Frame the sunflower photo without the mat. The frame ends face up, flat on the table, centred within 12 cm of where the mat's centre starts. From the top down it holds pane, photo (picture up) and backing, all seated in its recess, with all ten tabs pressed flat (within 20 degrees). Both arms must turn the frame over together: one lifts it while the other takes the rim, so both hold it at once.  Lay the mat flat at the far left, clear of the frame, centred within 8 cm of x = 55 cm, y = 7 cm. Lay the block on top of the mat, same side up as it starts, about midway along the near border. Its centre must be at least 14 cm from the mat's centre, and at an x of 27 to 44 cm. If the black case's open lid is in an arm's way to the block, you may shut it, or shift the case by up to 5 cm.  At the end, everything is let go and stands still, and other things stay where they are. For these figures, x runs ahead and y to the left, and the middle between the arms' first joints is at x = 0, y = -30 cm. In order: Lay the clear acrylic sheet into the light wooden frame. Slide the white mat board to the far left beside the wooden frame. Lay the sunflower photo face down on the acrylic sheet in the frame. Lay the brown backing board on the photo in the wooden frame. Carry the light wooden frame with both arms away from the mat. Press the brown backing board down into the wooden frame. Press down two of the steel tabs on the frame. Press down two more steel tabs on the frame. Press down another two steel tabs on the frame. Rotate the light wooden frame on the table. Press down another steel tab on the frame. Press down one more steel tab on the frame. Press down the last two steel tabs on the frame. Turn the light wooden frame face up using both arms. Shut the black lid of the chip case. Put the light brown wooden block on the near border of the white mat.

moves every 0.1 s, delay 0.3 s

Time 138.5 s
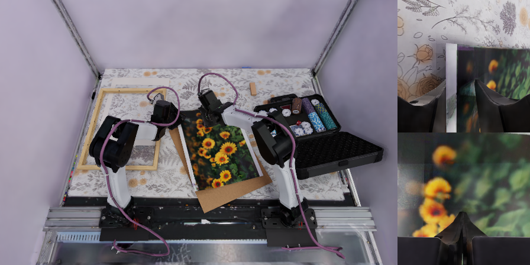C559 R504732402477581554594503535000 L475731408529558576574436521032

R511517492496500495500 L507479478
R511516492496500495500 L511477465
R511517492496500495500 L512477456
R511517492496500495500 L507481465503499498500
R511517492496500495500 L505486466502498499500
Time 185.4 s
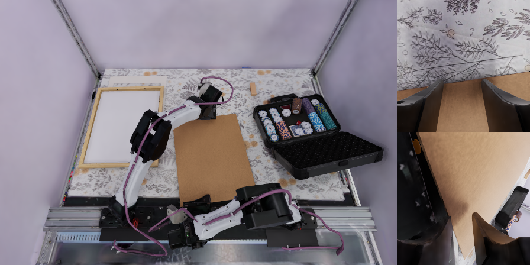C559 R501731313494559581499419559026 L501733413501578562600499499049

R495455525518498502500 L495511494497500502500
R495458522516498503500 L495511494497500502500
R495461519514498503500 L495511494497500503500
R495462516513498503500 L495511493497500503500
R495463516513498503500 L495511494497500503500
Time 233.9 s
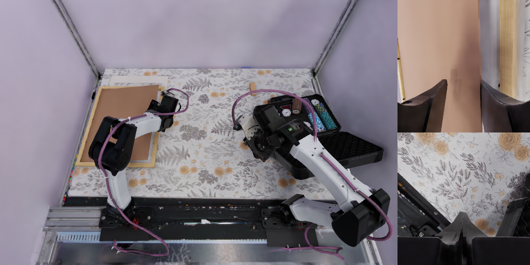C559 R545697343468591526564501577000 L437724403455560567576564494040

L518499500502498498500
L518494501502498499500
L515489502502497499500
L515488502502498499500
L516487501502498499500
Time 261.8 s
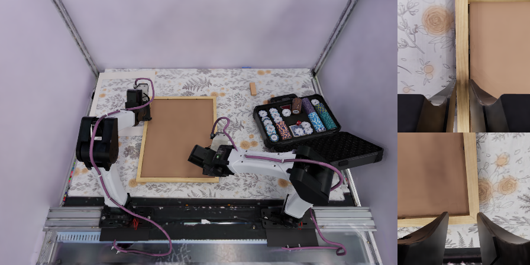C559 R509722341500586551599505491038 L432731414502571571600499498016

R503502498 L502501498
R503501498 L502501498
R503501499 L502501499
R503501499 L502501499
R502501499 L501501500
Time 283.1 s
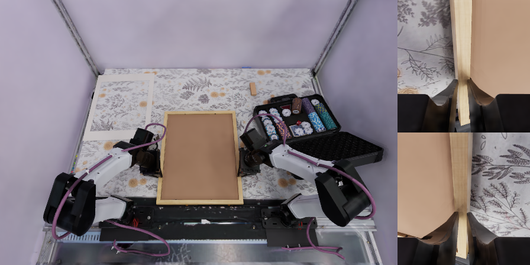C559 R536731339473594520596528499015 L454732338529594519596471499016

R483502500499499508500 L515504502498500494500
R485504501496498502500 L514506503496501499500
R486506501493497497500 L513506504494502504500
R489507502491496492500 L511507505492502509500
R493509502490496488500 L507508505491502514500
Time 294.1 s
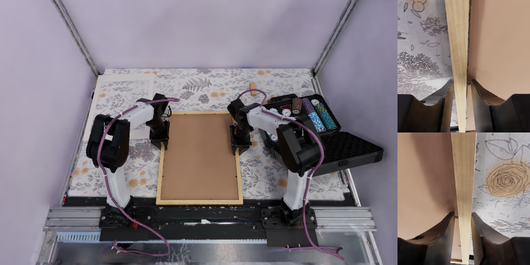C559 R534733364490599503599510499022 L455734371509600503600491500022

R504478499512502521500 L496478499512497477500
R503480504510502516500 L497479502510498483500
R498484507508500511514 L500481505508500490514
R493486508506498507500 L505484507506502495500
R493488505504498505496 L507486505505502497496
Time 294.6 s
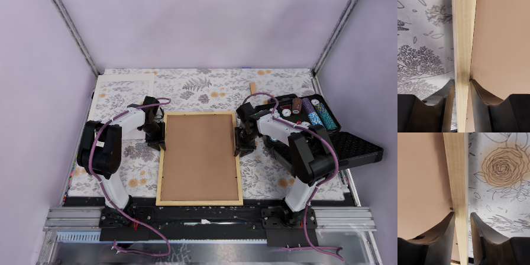C559 R538731361476596512597525496022 L453732368525596511597474504021

R495488503503498503487 L505487504504502498487
R497489502503499502490 L505487503504501498490
R497489502503499502500 L504487503504501498500
R498490502503499501500 L503489503503501499500
R499494501 L503492502
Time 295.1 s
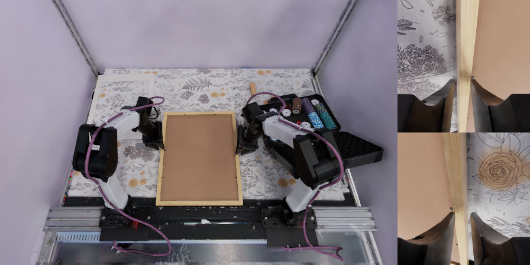C559 R537730363471595515596529497022 L453731370529595513596471503021

L502497501
hold
hold
hold
hold
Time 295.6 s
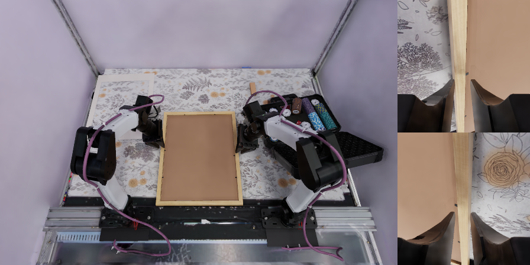C559 R536727363470594518595531499022 L454728370530594516595470501021

L499502498
L499503498
L499502499
L499502499
L499502499
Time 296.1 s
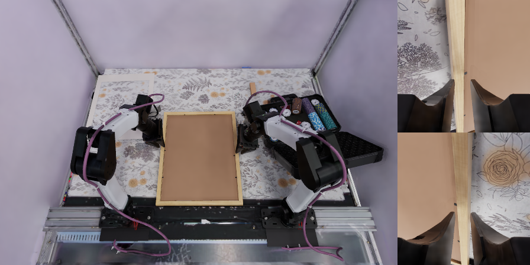C559 R537727363470594517595530499022 L454727371530594516595470501021

L499502500
L499502500
L499502500
L499502500
L499502500
L500502500
R501499515500501501491 L499500515500499499491
R502497530501501502491 L497498529501499498491
R502496542501501503493 L497495542502499497493
R504497545500501503500 L495493546502499496500
R506498543499501504500 L494492544501498496500
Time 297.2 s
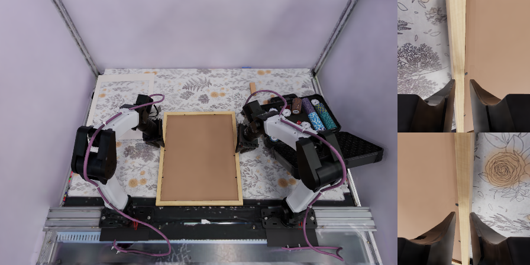C559 R535726366470594518595531500013 L455728373530594515595470500013

R505498540499500504500 L494492541501499496500
R504500524498499503500 L496494525500499497500
R504500520498499503500 L497495521499500496500
R504501517498499504500 L497496518499499496500
R503501520498500504500 L496496522499499496500
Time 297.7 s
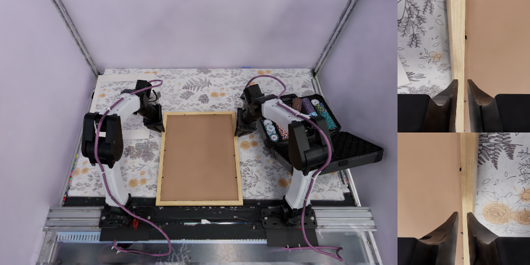C559 R536725385468592522594533499013 L453726392532593519594467500012

R505502520498501504500 L495498520500499497500
R504502513498501503500 L496498513499499497500
R503504509498500503500 L497499509
R503505506498500503500 L498500508
R503507507498500503500 L497502508
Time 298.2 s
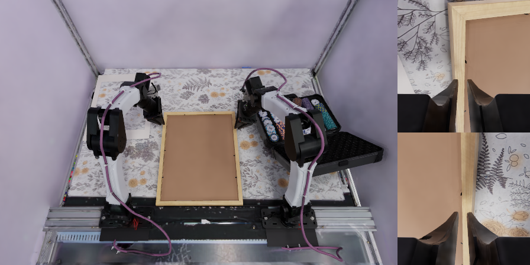C559 R536724393466591522594535500013 L453726399534592519594465501012

R504507506498500502500 L496502507
R504508504 L496504504
R503509502 L496505503
R503510500 L497506502
R503509501 L497505502
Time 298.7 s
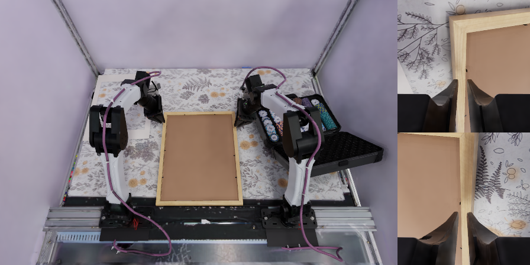C559 R536726395465591521594535501013 L453727402535592518593464501012

R503508501 L497504502
R503507501 L497503503
R503507501 L497503503
R503506501 L497503502
R503506500 L499503500
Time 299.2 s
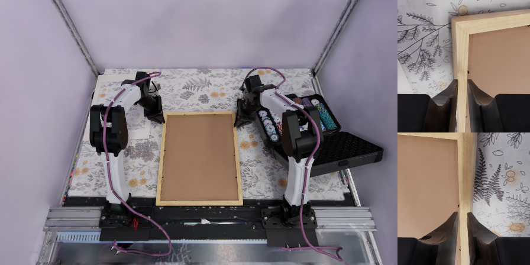C559 R536727395465592521594535501013 L453728402535592518593464501012

R502505498 L500503499
R501504497 L501502498
R500503497
R500501498
hold
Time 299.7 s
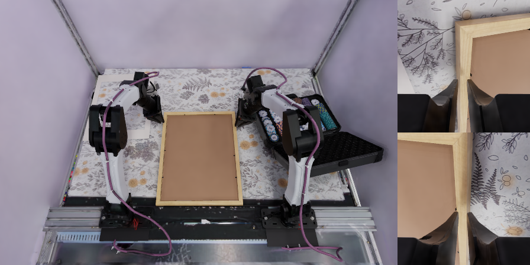C559 R537728396464591521593537500013 L452728403536591519593463502012

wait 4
R500503498 L500503499500502500500
R499506497500499500500 L500506500500504500500
R499507497 L500508500500505500500
R499506499 L501508500500503500500
R498505501 L501506501
R498505502 L501503502
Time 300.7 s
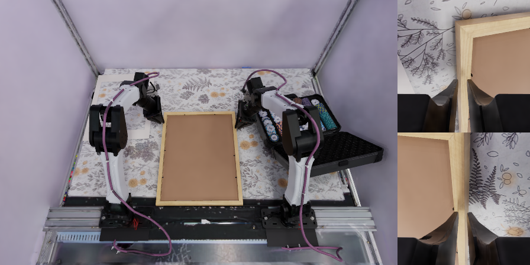C559 R537730394464591519593537500013 L452730402537591518593463500012

R498505501 L500503503
R498505501 L500504502
R498505501 L501505502
R498504501 L501504501
R499504501 L500504501
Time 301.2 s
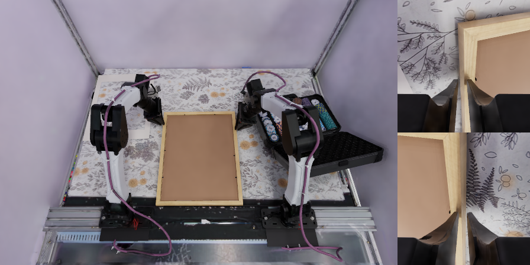C559 R537731394464591520593537500013 L452732402537591517593463499012

R499504500 L499504502
R499504500 L499504502
R499504500 L499504502
R500504500 L500504501
R500504500 L499503501
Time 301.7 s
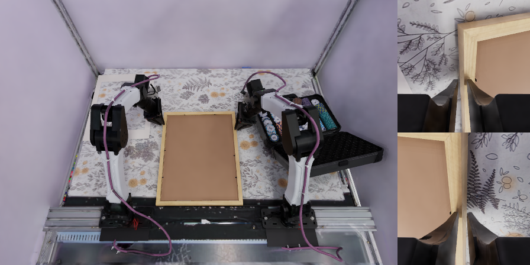C559 R537731395463591520593538500013 L452732402538591517593462499012

R500504500 L499503502
R500504500 L499503501
R501504500 L499503501
R491501499 L510501500
R481499498 L521500498
R473496498 L530498497
R464494498 L539496496
R469495497 L534498494
R470497497 L532499494
R470499497499499504505 L532501493499501497505
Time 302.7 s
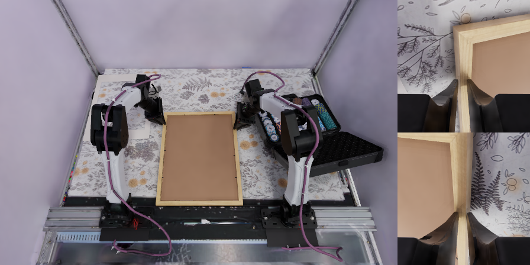C559 R536731395465591521593536500013 L453732403535592519593464498013

R470501496499498505505 L532503493499502495505
R472504496499498506505 L530506493499502495506
R473506495499498506500 L529508492499502495500
R476509495498497505500 L526511492497503496500
R478511494497497504500 L524513491496503497500
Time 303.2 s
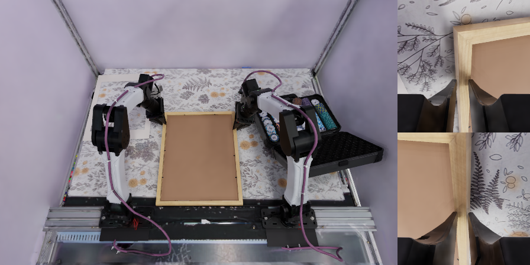C559 R535731395469592522595532499017 L454732403532593520595467499017

R480514495494496499500 L522514492493504502500
R482517496491495494500 L520517493490505507500
R486520496489495488500 L515520494487505513500
R491524497489495483500 L511523494487505518500
R494525497491495481500 L508525495488505519500
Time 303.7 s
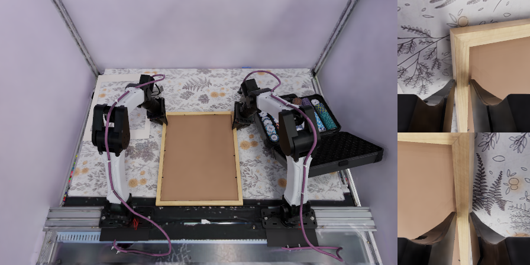C559 R535732395470593518595531498019 L454733403531593519595469500020

R496527498492496480500 L504525493489504520500
R500500500500500500500 L500500500500500500500
R500500500500500500500 L500500500
R499500500 L499500499503500497500
L500499500
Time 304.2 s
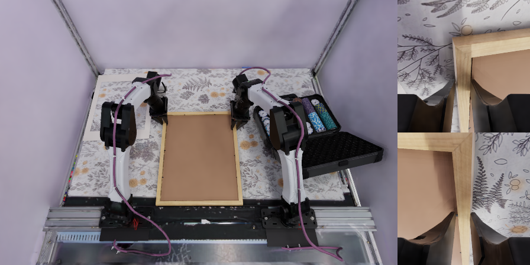C559 R534732395483598507599517499021 L454734404518598509598482499019

L500498499
L499497499
L499497499
R499507499499499495500 L502503497498501505500
R498514499498498492500 L504508494496502508500
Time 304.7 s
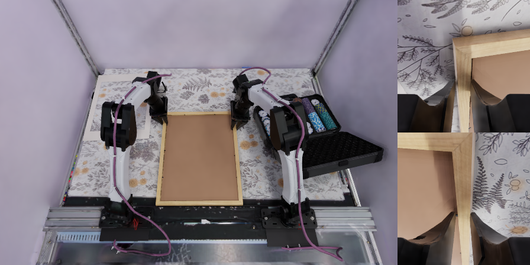C559 R534732395481598508598520499021 L454734404521597512598479499019

R497520498497498489500 L506512492494502512500
R496527497496497487500 L509517489491503515500
R497526497496497486500 L508517490491503515500
R497526498496498486500 L506517491491502513500
R498526498497499489500 L505518491492501509500
R498526498498499491500 L505518491494500506500
R501509498500500494500 L502501491495500504500
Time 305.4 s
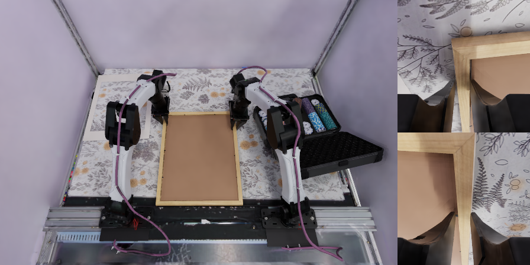C559 R534733395488599504599512500021 L454734404510599508599490496019

R503492499500500495500 L499482492497499501500
R504488499504500503500 L499478492500499494500
R504484499508501510500 L498474492504499487500
R505482498511502516500 L498472492507498480500
R504480499511502521500 L499469492509498475500
R503480502509501516500 L500469496507499480500
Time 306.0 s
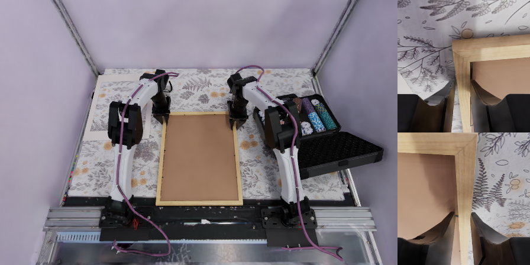C559 R534733395488599506599512501021 L454735404510599507600491497019

R504481505507501509500 L503469500506501485500
R505481506506500503500 L506469503505502489500
R506481506505501500500 L506469503505501491500
R506481506505501499500 L506469503505501491500
R506481506505501499500 L506469503505501491500
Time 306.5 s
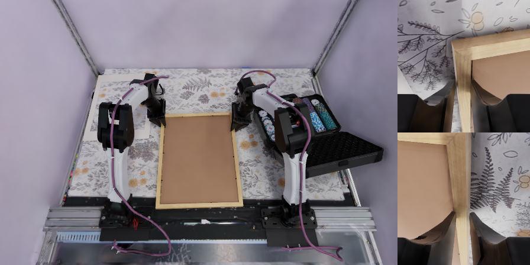C559 R533732393470595511595530500019 L452735401522597511598478499019

R506481505505501499500 L507470503505501491500
R507483504504501499500 L507471502505501492500
R507490503503501498500 L507475501503501493500
R507499501 L508484499501501494500
R507507499498501497500 L508493496498501495500
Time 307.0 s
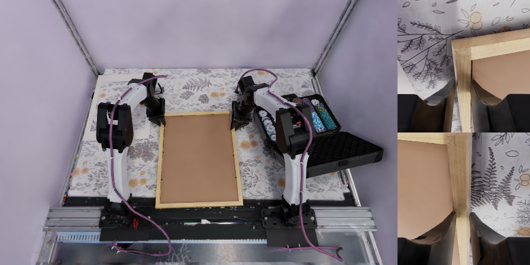C559 R533728394468594515595532502019 L452731402525596514597475498019

R507509499497501497500 L507498495497500495500
R507509499497501497500 L507498495497500496500
R506509499498501497500 L506498495497500496500
R505508500498501497500 L505498496497500497500
R505508500498500497500 L505498496497500497500
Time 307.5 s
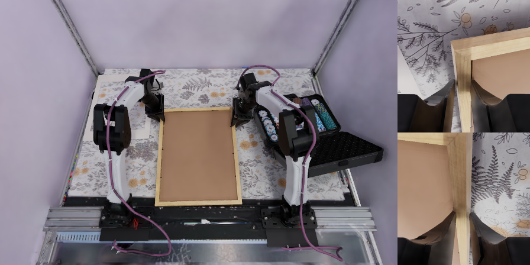C559 R533725395468593517595532503019 L452728404527595517596473496019

R505508500 L505498496497500497500
R504508500 L504499496497500497500
R504508499 L504500495497500498500
R504508499 L504501495497500498500
R504508499 L504501495497500497500
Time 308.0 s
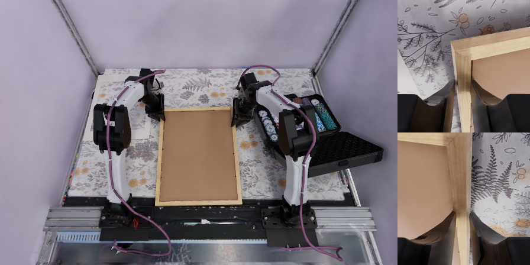C559 R534725395468593517595532502019 L452727404528595518596473495019

R504508499 L504501495497500498500
R504508499 L504502495497500498500
R504509499 L504502495497500498500
R504509499 L504502495497500498500
R504509499 L504502495497500498500
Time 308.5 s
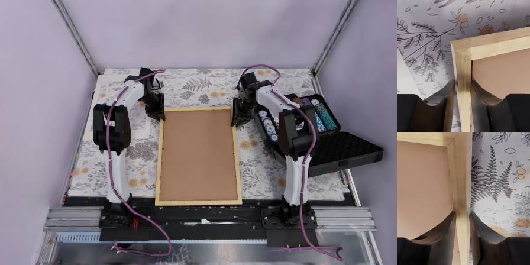C559 R534725395468593517595532502019 L452727404528595517596473496019

R504509499 L504502496498500497500
R504509499 L504503496498500497500
R504508499 L504503496498500498500
R504508499 L504503497498500498500
R503512499496500491500 L505506497496501505500
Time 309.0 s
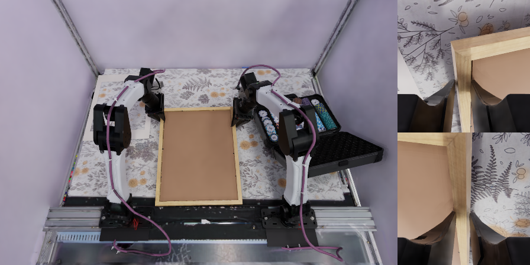C559 R534725395468593516595532502019 L452726404527595517596473496019

R502516499493499484500 L506510497493501512500
R502518499492499481500 L506512498492502515500
R501519496491499480500 L504514496491502517500
R498514492491498484500 L501516492491502517500
R494509493492498487500 L498516491491502518500
R491506494494499491500 L495516492493502517500
R489504494496499494500 L492517492494502517500
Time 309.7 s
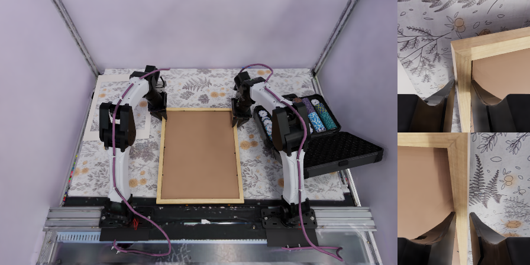C559 R536730396485599508599515501019 L455727405521597511598479497019

R488503494497500496500 L490518491494502516500
R487504494497500497500 L489519491495502516500
R486504495498500498514 L488518492495502516513
R486504495498500500514 L488517492496503515513
R485503495499500501511 L488516493497503515511
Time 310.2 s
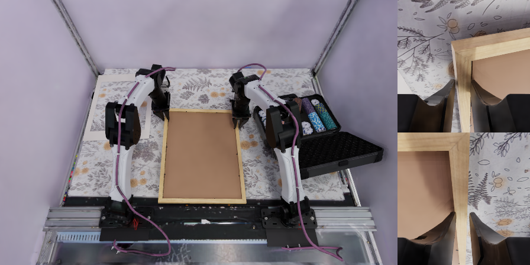C559 R538732396495600504600505502019 L457728405517598507598483499019

R480503496499500504500 L491516495498504513500
R479503496499500505500 L491516496498504513500
R480503496499500505500 L491515497499504513500
R481502496499500505500 L491512498500503512500
R485499498500500504500 L490507503503503511500
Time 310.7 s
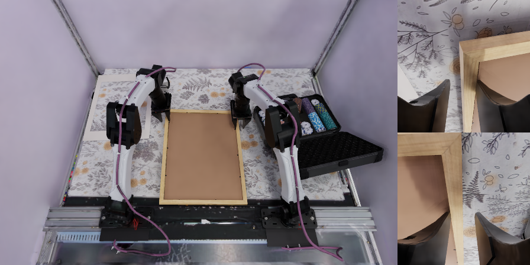C559 R540732396500600503600500501033 L456729403515599503599485500032

R490497499500501504500 L488505511506502510500
R495497500500501503500 L483506518508500509500
R498497501 L480505520508499508500
R498497501 L482505519508498507500
R498497501 L486505516507498506500
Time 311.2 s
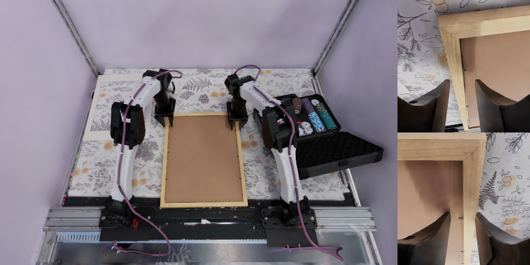C559 R536733395499600502600501502033 L459730398512599495599488496033

R498497501 L488504513506498505500
R498497501 L492503508503499504500
R498498501 L496502502
R499498501 L499502498
L501501498
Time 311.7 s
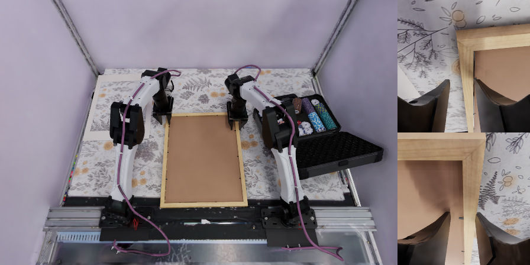C559 R536733395498600502600502501033 L455731403506600502600494496033

L502501497
R502499500 L502501498
R502499500 L502501498
L501500498
L501499498
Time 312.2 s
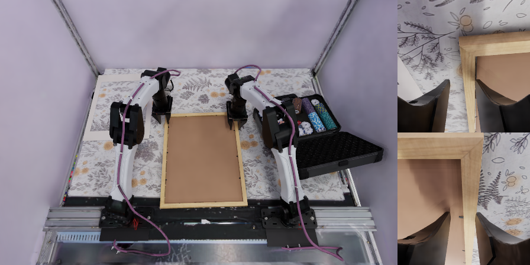C559 R535733395496600502600504501033 L454731403504600503600496496033

L501498499
L501498499
L501498500
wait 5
R503497500 L502496500
R504494500 L503493500
R504490500 L503489500
R503486499 L503486500
R504484499504500506491 L503488499504499493491
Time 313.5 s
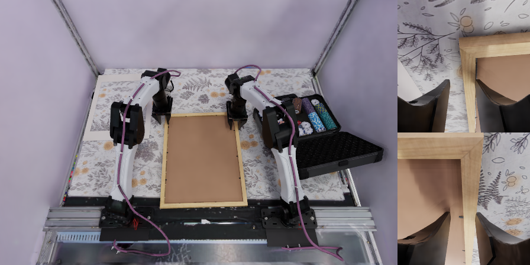C559 R535733395496600502600504501033 L454732403504600502600496496033

R506483500509500513491 L502491498507498486491
R507484499512501519493 L502492497510498480493
R505483504515501523500 L502483505516497476500
R499487511514500518500 L504479514517498480500
R495493513511498512500 L508482516514501486500
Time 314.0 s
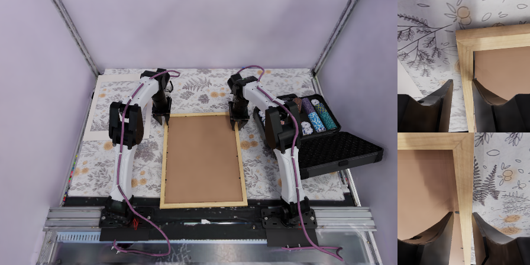C559 R538731392489599504599511499025 L454732399510599500599490498024

R493497511507497506500 L511486515511503491500
R494499505504496503500 L511490509507503494500
R496500501503497502500 L509491505506503495500
R497500500502497501500 L508491504505503496500
L506492503505502497500
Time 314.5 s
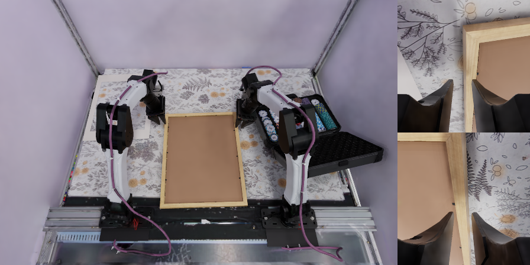C559 R539727395476596515597525498025 L453729401523597511597476501024

R499497500 L505491502504502498500
R499497501 L503493501503501499500
R499497500 L502496500
R499498499
L501503498
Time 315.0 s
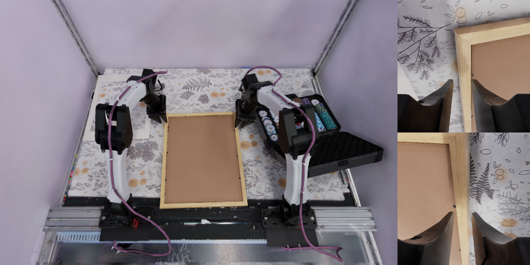C559 R538728395474595516597526500025 L454727403527595515596473498024

L501503498
L500503499
L499503499
L499503499
L499503499
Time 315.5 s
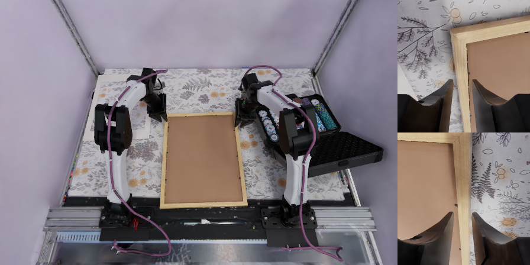C559 R538727395474595516597526501025 L455726403527595516596473497024

L499502499
L499502499
L499503499
L499502499
L499502499
L499502499
L499502499
L499502499
R500494495 L501497500
R499489491 L502491501
R498487476498496497476 L505489503500499506476
R496488464496491494476 L507487507502498512476
R497492464495491494485 L507492507503498513485
R499498460494489492500 L506498505502497515500
R503502458494489491500 L503503505501495516500
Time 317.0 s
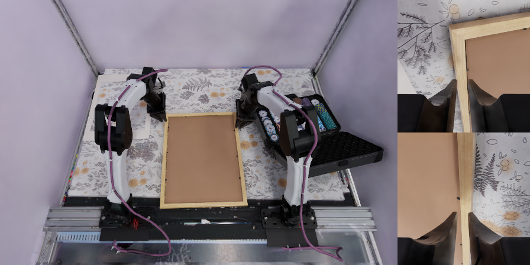C559 R537724390474595515597526503000 L456723403525596516597476496000

R505503454494489490500 L501502508502494517500
R503501452495488490500 L502501510503494518500
R502500453496487490500 L503500508503495518500
R503501454496488490500 L502499509503495518500
R503502454495488489500 L500503508503494518500
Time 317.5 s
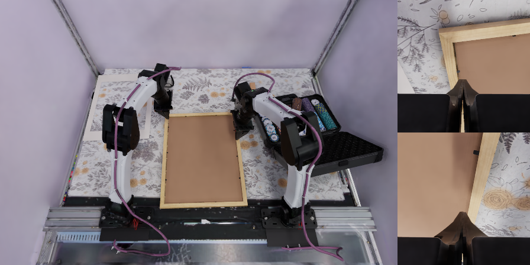C559 R534724374479598505597520515000 L460722404509598519600492496000

R504502454495488489500 L497506507503494519500
R504502454495488489500 L496509506503494519500
R505502453494488489500 L494513506503495515500
R505501453494489489500 L494516507503495510500
R505501454494489489500 L492518508502496507500
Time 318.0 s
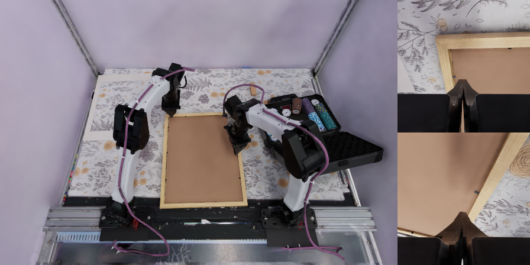C559 R531724356487599498594513530000 L464723406490597521599511497000

R505502453494490488500 L492515508502496505500
R505501453495490488500 L494514507502497504500
R506501453495491488500 L495511506502497503500
R507503456495492488500 L495507506502497502500
R508504462495493488500 L495506506502497502500
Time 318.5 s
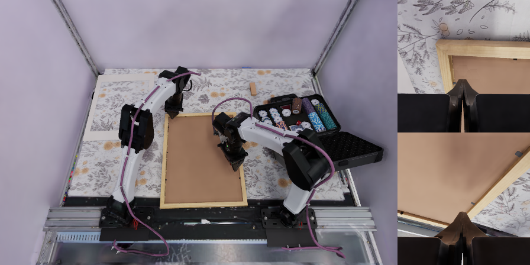C559 R529724337496599490588508546000 L463727407483596521598518498000

R508505469496494488500 L495506505502497502500
R508504475496495489500 L495506505502497502500
R510508482497498490500 L496506503501498502500
R511511487498500491500 L496504502
R512514491498502492500 L497502501
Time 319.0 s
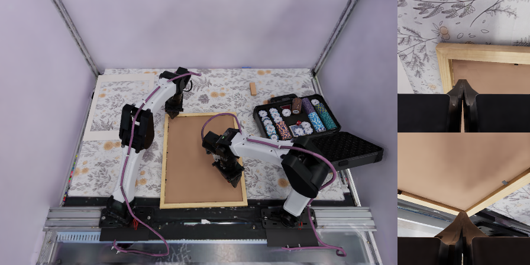C559 R527725322505599486582504558000 L463727408482596523598518500000

R510514494499502494500 L498500500
R507514497500502495500
R505514497500501495500
R504513497500501496500
R504512498500501495500
